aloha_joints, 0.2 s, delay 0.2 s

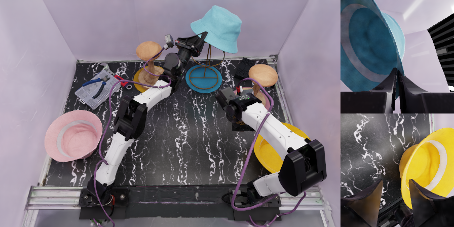R joints 26 83 66 -70 38 34, 243 -288 149, 31 -54 -78, -25 -84 48, 45. L joints -33 146 123 48 -2 -97, 574 -106 341, 77 -46 43, -29 35 89, 1. Camera -156 16 958, 50 2 -86, 0 -100 -2
[-0.578, 2.549, 2.155, 0.839, -0.029, -1.697, 0.01, 0.446, 1.446, 1.158, -1.216, 0.670, 0.597, 0.53]

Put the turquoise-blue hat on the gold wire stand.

[-0.577, 2.624, 2.190, 0.985, -0.043, -1.758, 0.00, 0.469, 1.436, 1.177, -1.390, 0.604, 0.627, 0.52]
